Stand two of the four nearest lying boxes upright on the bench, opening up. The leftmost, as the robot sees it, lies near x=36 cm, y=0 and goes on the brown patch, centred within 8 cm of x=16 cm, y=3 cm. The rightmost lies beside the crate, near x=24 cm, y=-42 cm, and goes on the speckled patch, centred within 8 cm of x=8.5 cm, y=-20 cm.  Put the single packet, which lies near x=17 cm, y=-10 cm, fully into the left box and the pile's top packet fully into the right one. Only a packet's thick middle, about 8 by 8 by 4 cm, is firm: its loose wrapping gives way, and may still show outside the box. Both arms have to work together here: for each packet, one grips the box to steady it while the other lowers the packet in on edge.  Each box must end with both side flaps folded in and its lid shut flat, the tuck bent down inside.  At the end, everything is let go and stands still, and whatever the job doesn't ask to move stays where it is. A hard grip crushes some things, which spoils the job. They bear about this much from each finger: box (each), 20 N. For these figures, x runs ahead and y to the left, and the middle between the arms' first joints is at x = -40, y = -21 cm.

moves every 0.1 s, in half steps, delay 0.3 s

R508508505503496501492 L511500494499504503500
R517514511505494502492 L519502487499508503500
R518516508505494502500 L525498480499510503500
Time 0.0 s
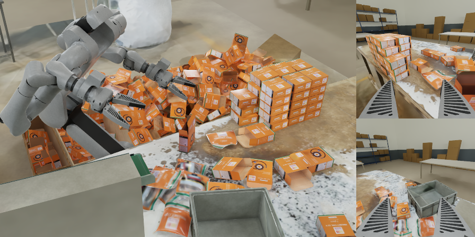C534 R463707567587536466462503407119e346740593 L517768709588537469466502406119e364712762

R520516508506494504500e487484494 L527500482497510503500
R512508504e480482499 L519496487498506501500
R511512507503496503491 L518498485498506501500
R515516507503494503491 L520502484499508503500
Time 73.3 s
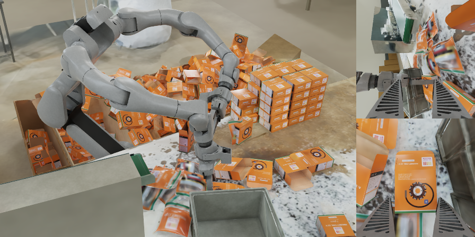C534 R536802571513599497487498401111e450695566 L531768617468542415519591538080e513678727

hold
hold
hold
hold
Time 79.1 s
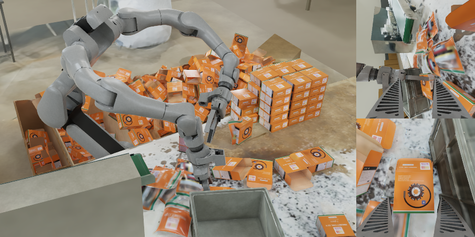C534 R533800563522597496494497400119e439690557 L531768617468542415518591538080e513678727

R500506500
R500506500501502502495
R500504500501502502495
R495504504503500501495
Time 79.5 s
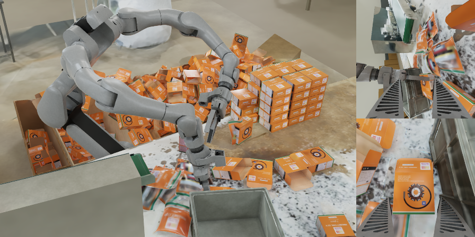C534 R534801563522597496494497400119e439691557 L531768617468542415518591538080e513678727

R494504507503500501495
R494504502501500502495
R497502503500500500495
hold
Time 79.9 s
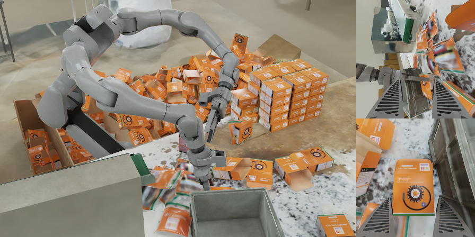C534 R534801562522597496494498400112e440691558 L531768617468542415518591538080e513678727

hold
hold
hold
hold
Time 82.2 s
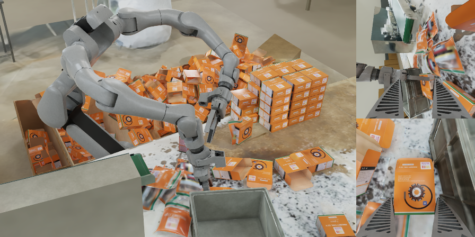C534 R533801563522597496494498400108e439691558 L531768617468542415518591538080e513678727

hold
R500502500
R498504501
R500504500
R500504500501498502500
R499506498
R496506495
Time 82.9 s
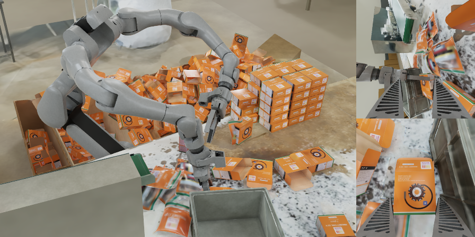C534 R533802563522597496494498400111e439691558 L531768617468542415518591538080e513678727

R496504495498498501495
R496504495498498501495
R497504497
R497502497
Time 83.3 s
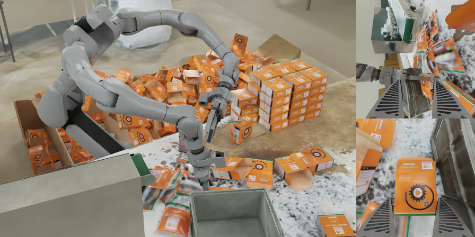C534 R534802563522598497494499400110e440692558 L531768617468542415518591538080e513678727

R497502497
R497502497
R497502497498500501495
R497500499498500501495
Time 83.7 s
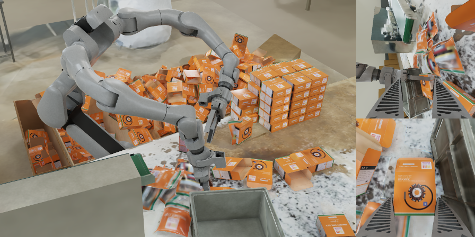C534 R534802563522598497495498400106e440692558 L531768617468542415518591538080e513678727

R499500498500500500495
R499500498500500500507
hold
hold
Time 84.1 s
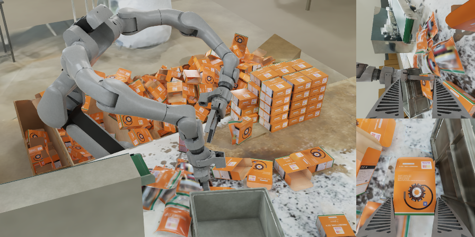C534 R534803563522598497495498400105e440692558 L531768617468542415518591538080e513678727

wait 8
R496490501
R495478504
R500468511
R505474513
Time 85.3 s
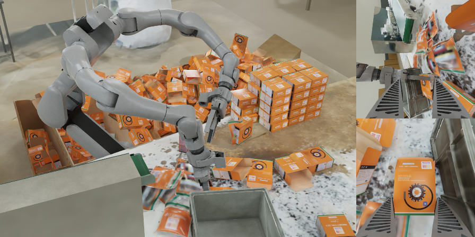C534 R533802563522598497495498400105e440691558 L531768617468542415518591538080e513678727

R505472513
R504468516
R504462516
R502462516
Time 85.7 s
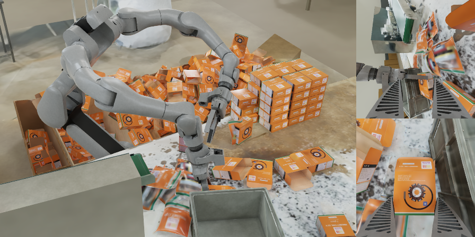C534 R532799562521598496495497400105e439690557 L531768617468542415518591538080e513678727

R504470516
R504470516
R503466514
R503462514501498497500
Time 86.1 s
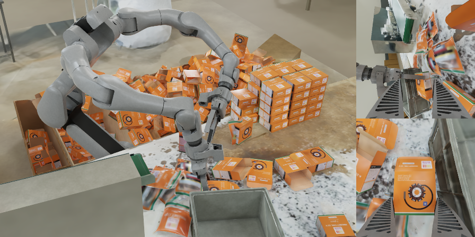C534 R531794564521598496495497400105e437687556 L531768617468542415518591538080e513678727

R500462513e492494496
R502470512e495498498
R493480511502492499500
R490478514501486497500
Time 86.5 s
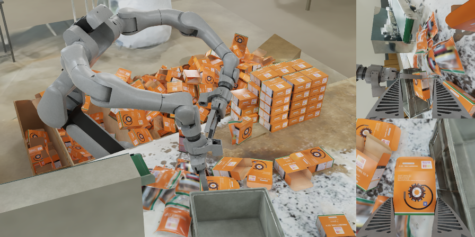C534 R530790565521598496495497400105e436685555 L531768617468542415518591538080e513678727

R495466508500486494500
R495464508500486494500
R498474507499490496500
R496476506499486496500
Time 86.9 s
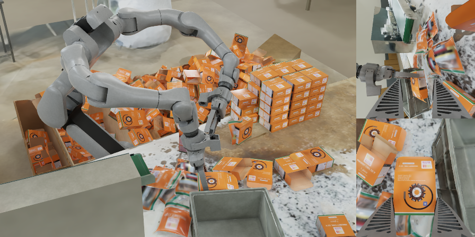C534 R528785566522597497502497400105e433684554 L531768617468542415518591538080e513678727

R489474506498476494500
R486472507499474492500
R484472510499472492500
R484472510498466490500
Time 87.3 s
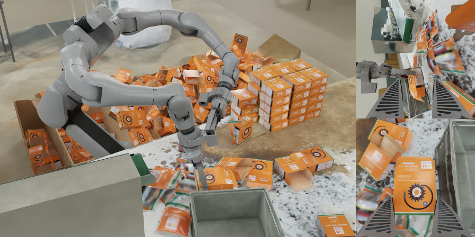C534 R525781567524597498512495401105e429682552 L531768617468542415518591538080e513678727

R491478510499478492500
R494484513502478493500
R495484515499466492500
R495482521500462489500
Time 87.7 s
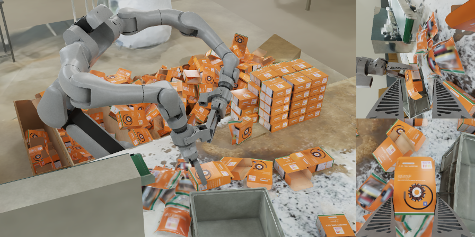C534 R521777568529596502532492406105e421682549 L531768617468542415518591538080e513678727

R498482524500462489500
R502484523500462489500
R505484526500462489500
R503484526501460491500
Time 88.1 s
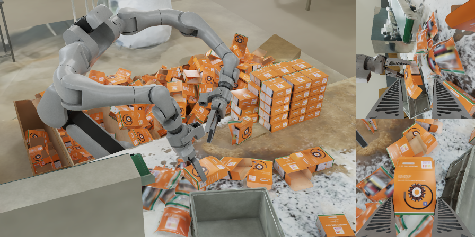C534 R518776570532594508552489416105e414682548 L531768617468542415518591538080e513678727

R503486526503460490500
R506488523503462490500
R506490523501462491500
R507492525501460491500
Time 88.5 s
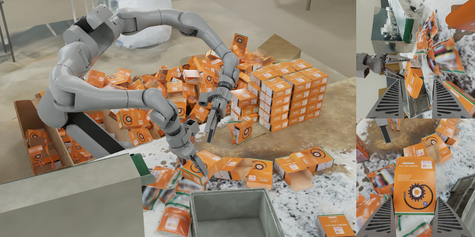C534 R517775574534593517573486433105e408683547 L531768617468542415518591538080e513678727

R505496526503460490500
R503500525504460492500
R501502525502460493500
R501502527502460493500
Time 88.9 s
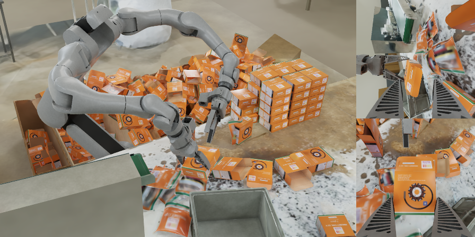C534 R518773578533590527588481456105e407684547 L531768617468542415518591538080e513678727

R503500526502462495500
R504500516501476496500
R502502516502478495500
R502500518502472495500
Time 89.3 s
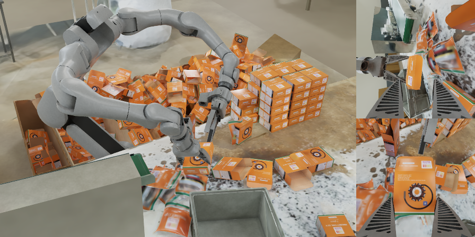C534 R518774583529588537595477480105e411685547 L531768617468542415518591538080e513678727

R502500516501474497500
R502500518501476497500
R502500518502476495500
R502500516502478495500
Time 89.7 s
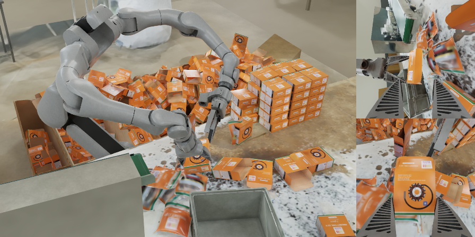C534 R518774586525587543597474495105e415686548 L531768617468542415518591538080e513678727

R500500513501480497500
R502500512501482497500
R503500514503484497500
R501498515504484499500
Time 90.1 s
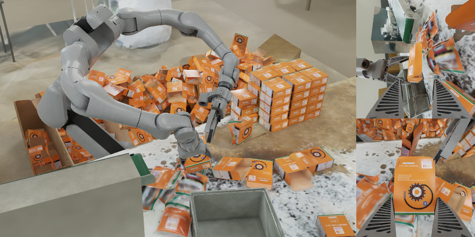C534 R519774588520586548595472510105e421688550 L531768617468542415518591538080e513678727

R501496515504486499500
R503496514503488497500
R501496515501488497500
R502496512502490499500e519490506
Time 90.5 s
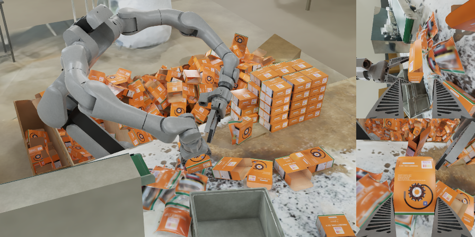C534 R519775590516585550593471520105e426690551 L531768617468542415518591538080e513678727

R502494512504492499500e520490508
R510486511502490495500
R509488512502490495500
R504494511501490497500
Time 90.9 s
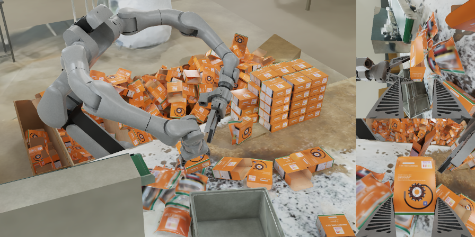C534 R518776591512584552592471525105e430690553 L531768617468542415518591538080e513678727

R502496512502490499500
R503496514504490499500
R503496514504490499500
R502496512504490499500e524494513
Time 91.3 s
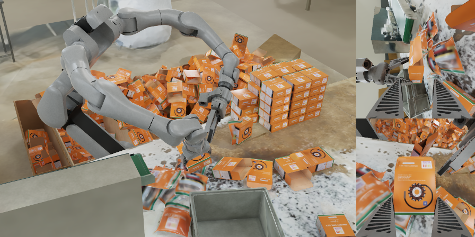C534 R519775591511584553590469531105e433690554 L531768617468542415518591538080e513678727

R502496512503490497500e524492513
R512486509501492496500
R509488507
R505494507
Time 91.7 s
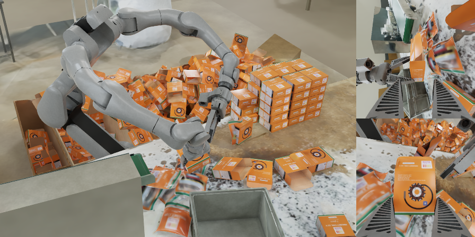C534 R518776593507583555588468536105e437692556 L531768617468542415518591538080e513678727

R503494508
R503494508
R502496506
R501498504
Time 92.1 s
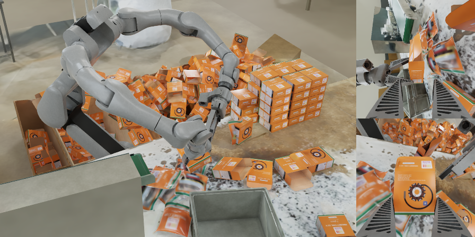C534 R519775593507583555587468538105e439692557 L531768617468542415518591538080e513678727

hold
hold
hold
L492510479503500501495
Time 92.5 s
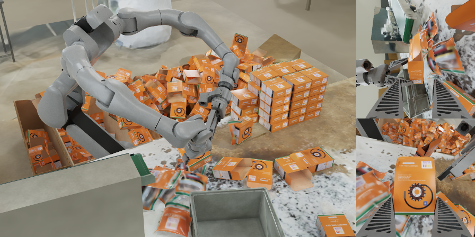C534 R519774594507583556586467538105e439692558 L531768617468542415518591538080e513678726

L486518461503498503495
L484520457
L488516466503500501500
L490514472503500501495
L492510477502500499495
L493510481
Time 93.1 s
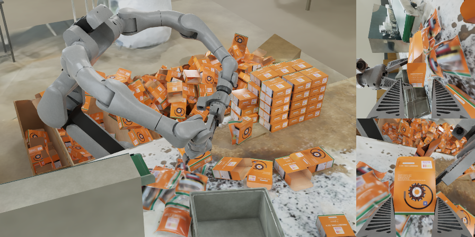C534 R519774594507583556586467538105e439692558 L529771611468543416517590539075e513679723

L495506485
L495506487498500501495
L498506488500498500495
L498506488
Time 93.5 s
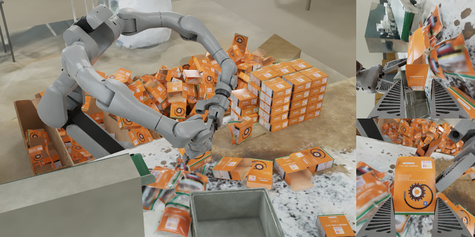C534 R519774594507583556586467538105e439692558 L527773607468544416517590541071e513680720

L497504492
L499502492
L499504492
L500502494498500501495
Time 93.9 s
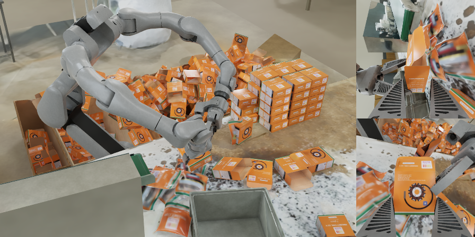C534 R519774594507583556586467538105e439692558 L526774605468544416517590541066e513681719

L501502497498500501495
L500500500500500500495
L498500501500500500495
L500500500500500500495
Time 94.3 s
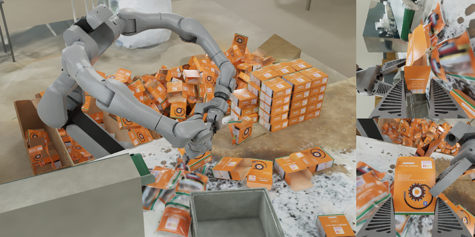C534 R519774594507583556586467538105e439692558 L526775603468544416517590540062e513682718

L504498499500500500495
L502498499500500500495
hold
hold
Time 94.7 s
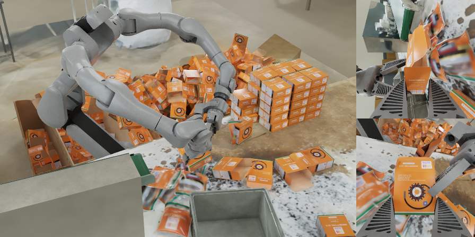C534 R519774594507583556586467538105e439692558 L526775604468544416517590540056e513682718

hold
hold
L500500500500500500495
L500500500500500500495
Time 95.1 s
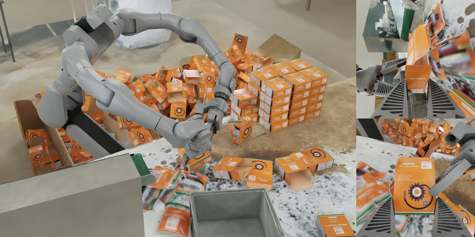C534 R519774594507583556586467538105e439692558 L526775603468544416517590540052e513682718

L500500500500500500495
L500500500500500500507
hold
hold
hold
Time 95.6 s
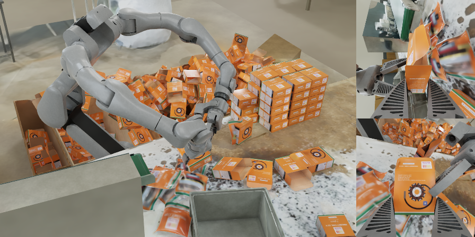C534 R519774594507583556586467538105e439692558 L526775603468544416517590540051e513682718

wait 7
R500500500500500500516
R500500500500500500516
R497502499498500501510
hold
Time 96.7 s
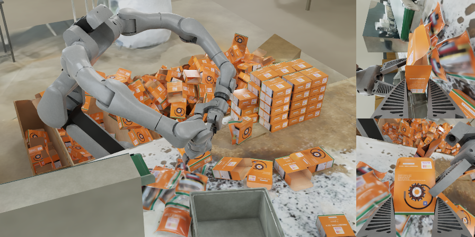C534 R519774594507583556586467538107e439692558 L526775603468544416517590540051e513682718

R494502496
R494504496
R497502497
R499492492
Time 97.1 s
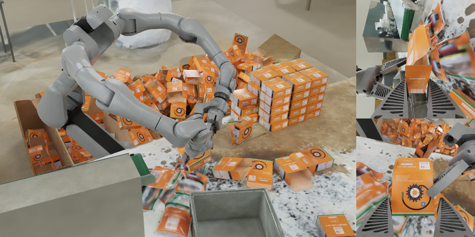C534 R520774595508582556586466538119e439691557 L526775603468544416517590540051e513682718

R499480485
R502478487
R505474490
R502470489
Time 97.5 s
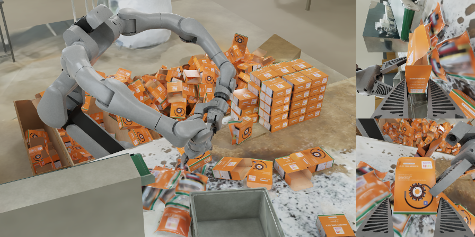C534 R519774593507583555587468538119e439691557 L526775603468544416517590540051e513682718

R503474490e502478499
R502474489e499472498 L500504506505492509500
R507466489499500496500 L503508514508486516500
R505470490 L505512519510486516500
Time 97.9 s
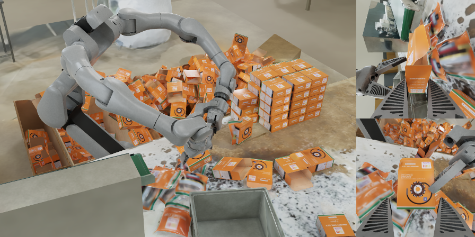C534 R518770590506583555587468538119e439690557 L526775603468544416517590540051e513682718

R494486496492508501495 L508514521511482519500
R486498503486516503495 L506514523511478524500
R486492507484518502495 L509516524511478526500
R488490509484518502500e460422489 L509516524513478525500
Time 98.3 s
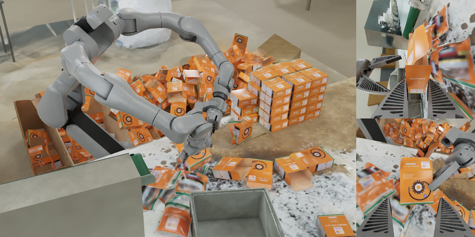C534 R518767587507584553587469538118e437684556 L526776605471545415503589546051e513682721

R488496509484518504495e469430496 L509514524513478525500
R491494510482516502495 L510512526512478527500e499500537
R487500511482516502500 L510514526512478527500e499504532
R484502510482516504500 L508518527513480529500
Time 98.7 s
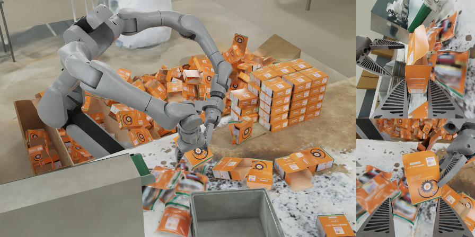C534 R513768588510590542593476529111e428671553 L527779610476547415478583552051e513682727

R484506508482516504500 L508516527513482529500
R484508510483516506500 L509510524513484529500
R483506512483516506500 L509512524514484531500
R481508513483518506500 L511512524514486531500
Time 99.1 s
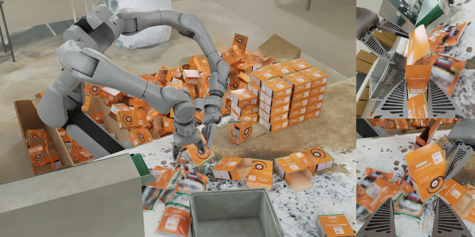C534 R511770590511594531596482521107e424661553 L528781614478549416456572553051e513682731

R480510514483518506500e511478513 L514514527515486531500
R479512512484516508500e518482515 L510516528515486531500e498510513
R480512514486516507500 L508516527515486531500e498510513
R479512512484518508500 L510516526516486532500
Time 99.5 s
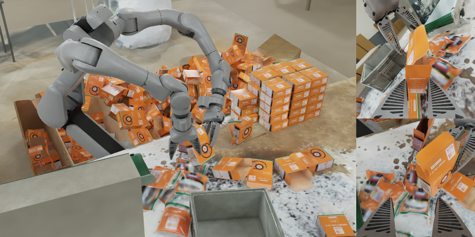C534 R507772592510598516599489509107e426654556 L530782618476551417433553552051e513682733

R479510512484518508500 L510514526516488532500
R477512513484516508500 L511512524517488530500
R474516511484516510500 L508512523517488530500
R473518512484516510500 L508508523517488530500
